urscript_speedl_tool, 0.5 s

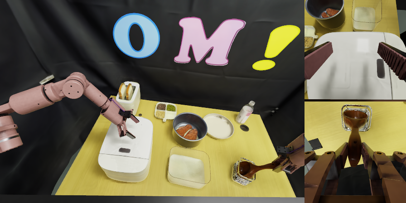R 527 625 235, 0 100 0, 43 0 90, 25. L -74 578 383, 57 82 -8, -13 -1 -99, 81. Base. Camera 841, 0 71 70, 100 0 0

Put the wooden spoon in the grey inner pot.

speedl(in_tool([0.000, 0.000, -0.057, 0.00, 0.00, 0.00]), a=5) # right
rq_move(255) # right
speedl(in_tool([0.000, 0.000, 0.000, 0.00, 0.00, 0.00]), a=5) # left
rq_move(0) # left
set_base([0.000, 0.000, 0.000])
